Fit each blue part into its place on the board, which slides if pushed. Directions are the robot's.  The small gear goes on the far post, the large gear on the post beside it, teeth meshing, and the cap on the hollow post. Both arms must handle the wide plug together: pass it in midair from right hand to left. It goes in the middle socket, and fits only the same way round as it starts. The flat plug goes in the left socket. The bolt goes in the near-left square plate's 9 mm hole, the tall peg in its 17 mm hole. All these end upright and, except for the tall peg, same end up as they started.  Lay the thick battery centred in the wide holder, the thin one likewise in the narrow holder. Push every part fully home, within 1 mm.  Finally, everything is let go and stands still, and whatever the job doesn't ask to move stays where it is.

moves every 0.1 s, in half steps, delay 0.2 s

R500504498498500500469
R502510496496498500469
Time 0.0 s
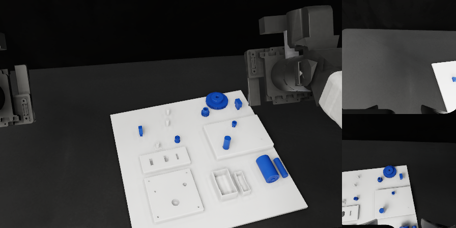C548 R550633375491570571599500513074 L424627362490569572599500513074

R507534486482496497483
R510558479470494494505
R516592467455490491500
R522618465445488490500
R525630458437486488500
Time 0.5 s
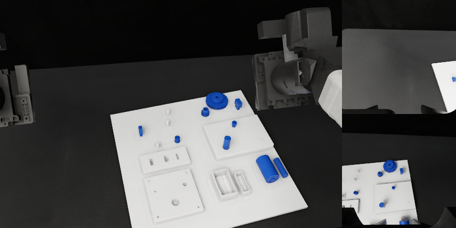C548 R551638371491577563599500515043 L424627362490569572599500513074

R525634454435486487500
R523620456443486490500
R523606460450488493500
R516584465462490495500
R512572467470492496500
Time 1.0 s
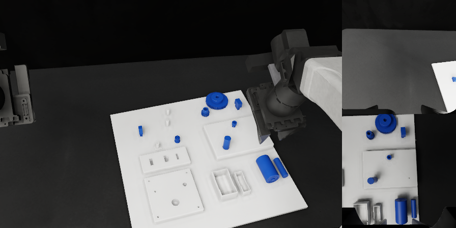C548 R555658364494595531598499522043 L424627362490569572599500513074

R508560468478496498500
R506556470482498499500
R506552472484498499500
R506548472484498499500
R506544472482498499500
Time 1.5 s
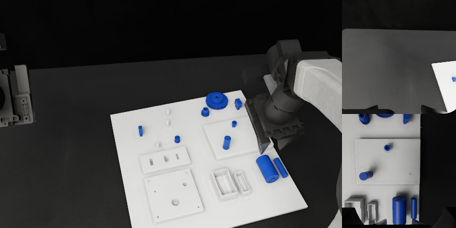C548 R556663363494597526597499524043 L424627362490569572599500513074

R506540472484500499500
R506538472484500499500
R506538472484500499500
R506538474484500499500
R506530478486500499500
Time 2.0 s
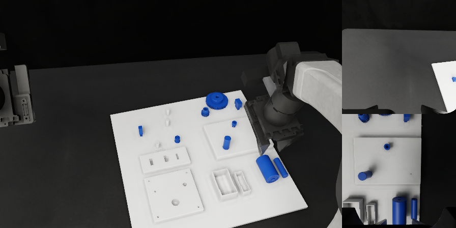C548 R556664363494597524597499525043 L424627362490569572599500513074

R505518486492500499500
R502506494
R500502496
hold
hold
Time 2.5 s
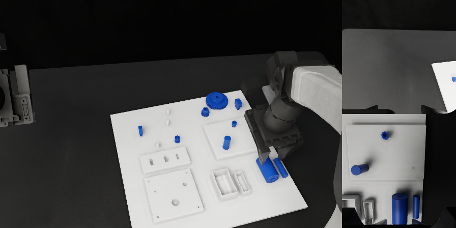C548 R557668360495598518597501525043 L424627362490569572599500513074

R500502498
hold
R500508498
R500514500
R500524502
R500530504
R500534502
R500534502
R500524502
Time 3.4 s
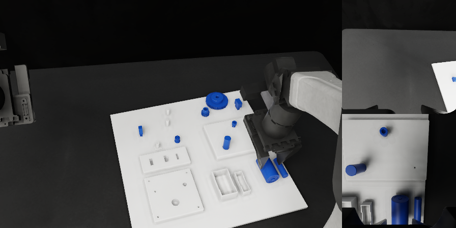C548 R557673359495598518597501525043 L424627362490569572599500513074

R500514502
R500506504
R500502506
R500502506
R500502506
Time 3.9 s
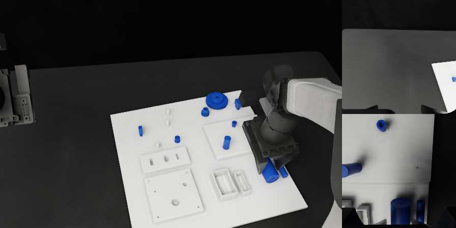C548 R557676359495598517597501525043 L424627362490569572599500513074

R500502506
hold
hold
hold
hold
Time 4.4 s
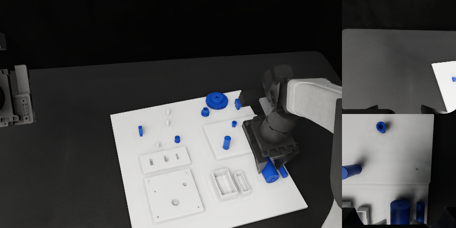C548 R557677360495598518597501525043 L424627362490569572599500513074

R500500500500500500460
R500500500500500500460
R500500500500500500470
R500500500500500500471
R500500500500500500471
R500498500500500500471
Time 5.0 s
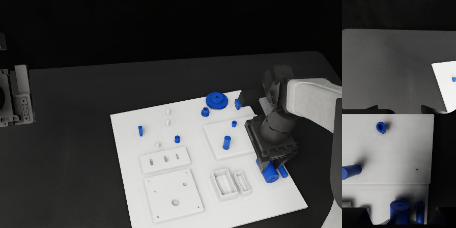C548 R557677360495598518597501525029 L424627362490569572599500513074

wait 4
R500492500
R500484500
R500462500
R500438502
R491428513508500501490
R482422529516500501490
R455436515514500501490
R430452501512502501490
R403462489508502501490
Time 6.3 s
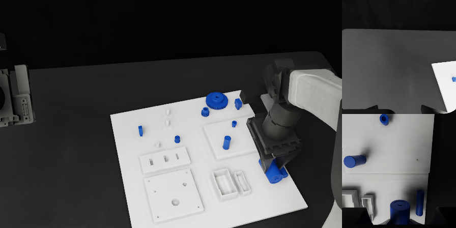C548 R556670356495599511597502525029 L424627362490569572599500513074

R393466482506506498490
R401468483506510498490
R409468488506512498490
R436472500508512501490
R455476507510512501490
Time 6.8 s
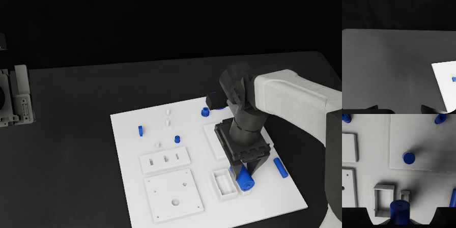C548 R536668349495600507596502529029 L424627362490569572599500513074

R475486512508510501490
R483492515508508501490
R487498515508506501490
R489504515508504499490
R491508509
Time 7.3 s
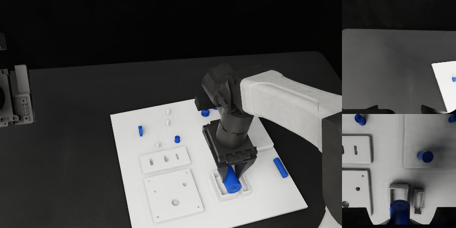C548 R532668349495600509597502525029 L424627362490569572599500513074

R494510504
R496510500
R496508498
R496506498
R496502498
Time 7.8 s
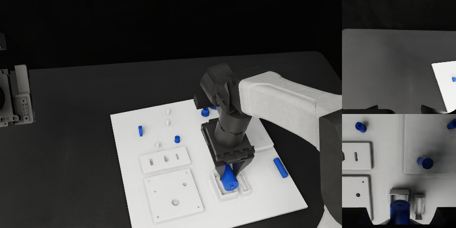C548 R531669351495599511597502525029 L424627362490569572599500513074

R496502498
R496502498
R496502498
hold
hold
hold
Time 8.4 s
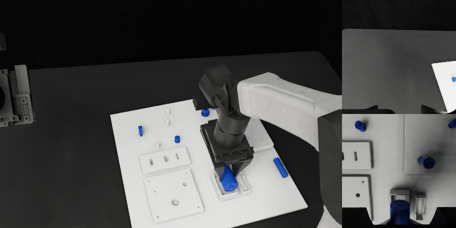C548 R531670350496599511597501525029 L424627362490569572599500513074

hold
hold
R500506502498498500490
R500514502
R500516502496498500490
R500516500494498498490
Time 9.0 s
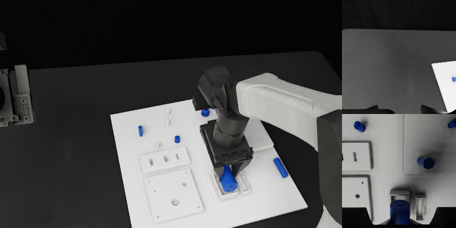C548 R531670350497599512597501524029 L424627362490569572599500513074

R500510500
hold
R500502502
R500502504
R498504506500498502490
R497504508
R497502510
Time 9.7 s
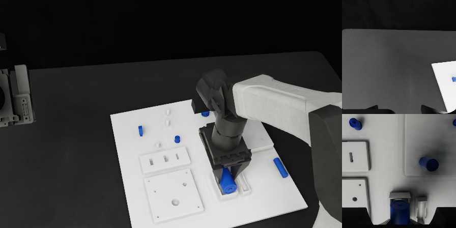C548 R531673351497600509597500524029 L424627362490569572599500513074

R497502510502498502490
R497504510
R497506508
R497508508504500502490
R500508502
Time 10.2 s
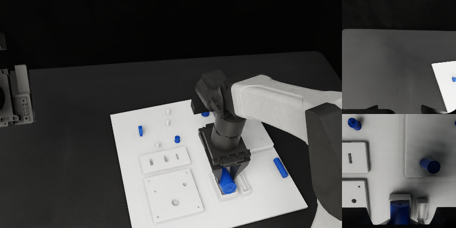C548 R530674351498600510597500524029 L424627362490569572599500513074

R500506500504500504490
R500508500506500504490
R500506500
R500504500
hold
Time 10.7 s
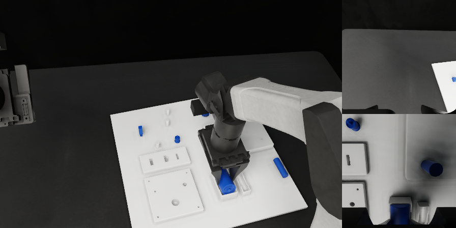C548 R530675351497599510597500524029 L424627362490569572599500513074

hold
hold
R500502502502500502514
R500502502502500502510
R500502502502500502510
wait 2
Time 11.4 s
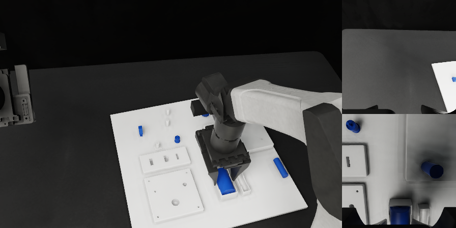C548 R530676352497599512597500524037 L424627362490569572599500513074

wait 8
R500490498
R500484498
R498456502
R495430510506500502500
R490410521512500505500
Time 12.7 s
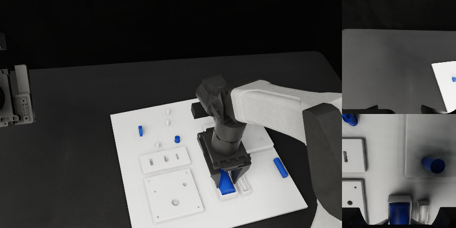C548 R531676349498600508597500524037 L424627362490569572599500513074

R488404531516500507500
R499426540517500509500
R513450539516500507500
R549470542514500505500
R577476549514500503500
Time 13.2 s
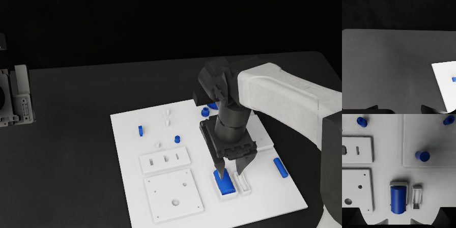C548 R533663349498600508597500525037 L424627362490569572599500513074

R602478557518498503487
R616482558518496503487
R614486556518492503494
R609490550516490501505
R579506544514488501500
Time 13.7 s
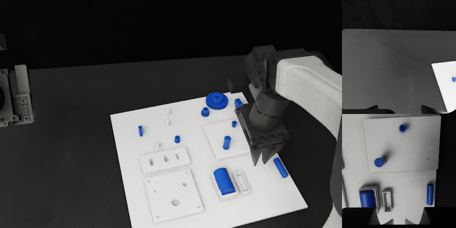C548 R554663356497599512598501520026 L424627362490569572599500513074

R557524540512490501500
R530546530506490500500
R515568511498494502500
R506564500494496502500
R504548498
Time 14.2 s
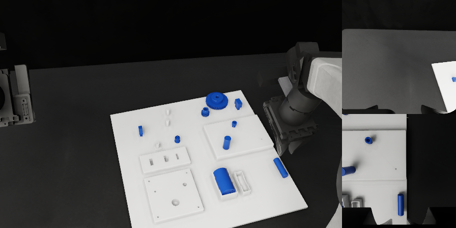C548 R565667363495598520597500524024 L424627362490569572599500513074

R506526504
R506514506
R506512506
R506512506
R506512506
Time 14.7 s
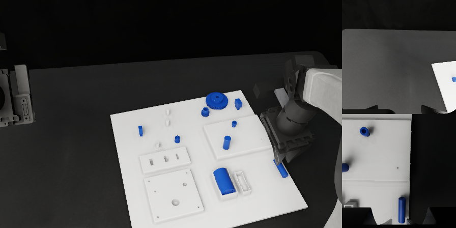C548 R565672362494598519597501526024 L424627362490569572599500513074

R506512506
R504510504
R502504504
R502502502
hold
hold
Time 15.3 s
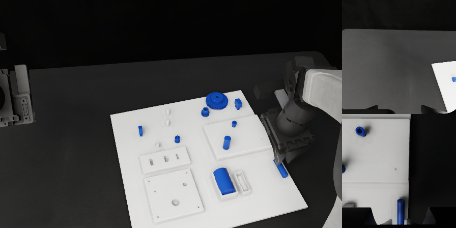C548 R565673362494598518597501525024 L424627362490569572599500513074

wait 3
R500502502
R500506502
R502512500
R502520498
R500526494
R501528492
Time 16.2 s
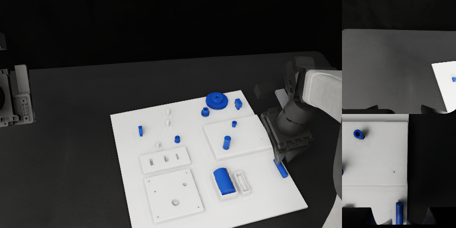C548 R566675363495598520597500525024 L424627362490569572599500513074

R499526492
R498520494
R498514494
R500508494
R500504496
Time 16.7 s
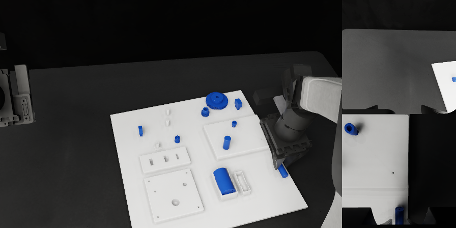C548 R566679363495598519597501525024 L424627362490569572599500513074

R500502496
R500502496
R500502496
R500502496
hold
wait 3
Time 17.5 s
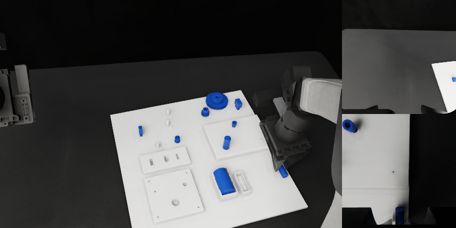C548 R566680362495598518597501525024 L424627362490569572599500513074

R500500500500502500476
R500500500500502500476
R500500500500502500488
R500500500500502500489
R500500500500502500489
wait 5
R500492500
R500484500
R498458500
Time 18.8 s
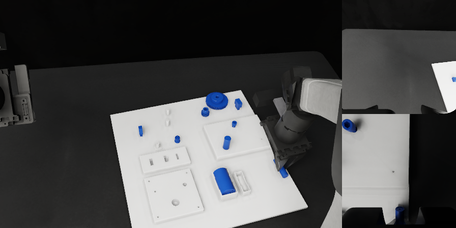C548 R566680362494598518597501524011 L424627362490569572599500513074

R496430502
R477412506506500498490
R463400519516498497490
R431416505514498497490
R406440491508498497490
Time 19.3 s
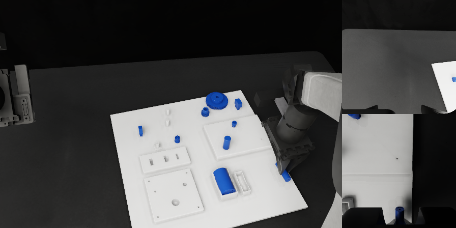C548 R563673357494599510597504523011 L424627362490569572599500513074

R399460483504502496490
R401468479504504496490
R427470487506508498490
R446474492506508498490
R472484500508508499490
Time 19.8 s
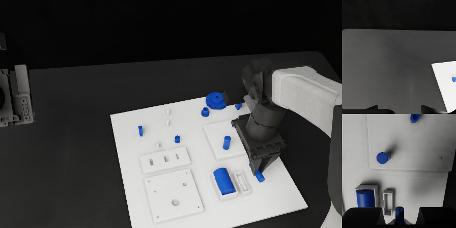C548 R544669352494600507596504527011 L424627362490569572599500513074

R486494505510504499490
R493508508508502499490
R496520502506498496490
R498524498
R498526498
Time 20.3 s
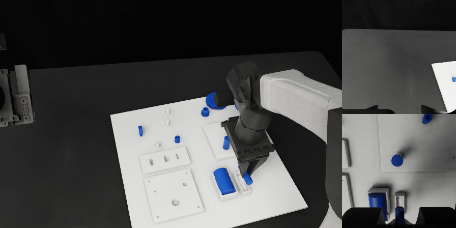C548 R541671352494599509597503523011 L424627362490569572599500513074

R498518498
R496510498
R496504498
R496502500
R496502500
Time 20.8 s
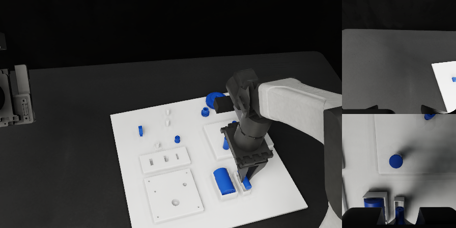C548 R542674352495599510597503523011 L424627362490569572599500513074

R496502500
hold
hold
hold
hold
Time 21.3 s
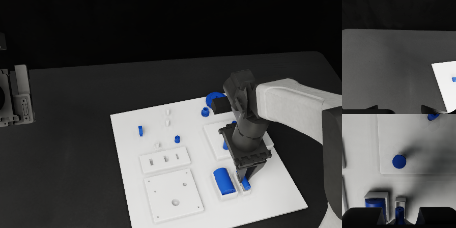C548 R541675352496599510597502524011 L424627362490569572599500513074

hold
R500506500498502500490
R502512500496502500490
R502516500
R502514500496502500490
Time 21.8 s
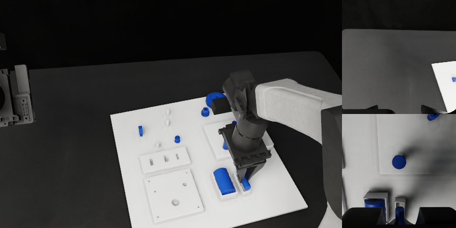C548 R541675352496599510597501524011 L424627362490569572599500513074

R502508500
R502504502
R502504502
R502504504
R502504506
R499506508500500500490
R499506510
R499506512502500500490
R499504510
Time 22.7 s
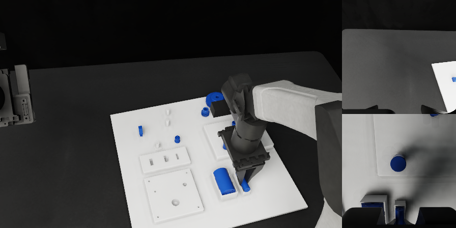C548 R541677352497600508597501523011 L424627362490569572599500513074

R499502508
R500502506504500502490
R500504506
R500506504
R500506504
R500506504
R500506504
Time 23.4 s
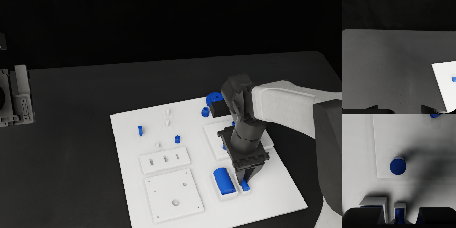C548 R541678352497600509597501523011 L424627362490569572599500513074

R500506504
R500506504
R500506504
R500506504
R500506504
R500506504
R500506504
R502506504
R502506504
R500506504
R500506504
R500506504504500502514
R500506504504500502510
R502506504502500502509
R508506505
R504506504
R504506504
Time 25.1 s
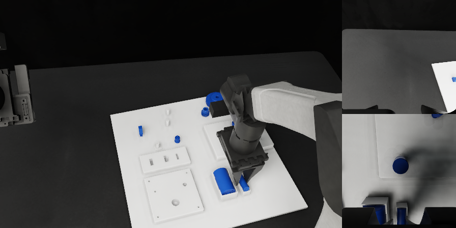C548 R540678352496599510597501523020 L424627362490569572599500513074

R504506504
R504506504
R504506504
R504506504
R504506504
R504506504
R504506504
R504506504
R504506504
R504506504
R504506504
R504506504
R504506504
R504506504
R504500504
R504492504
R504466504
R504438504
R501408510506498502500
R496388524514498503500
R488392555528498508500
R485406571533498508500
